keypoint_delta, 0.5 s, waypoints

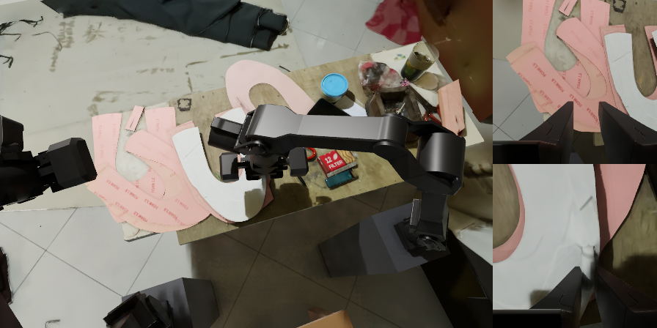R 39 686 243, 3 100 4, 100 -3 7, 7. L -296 465 169, 10 88 46, 95 -23 23, 17. Camera 750, 0 93 37, 100 0 0

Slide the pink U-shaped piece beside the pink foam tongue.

R498514499507500495493501493 L500500500504499501496501499
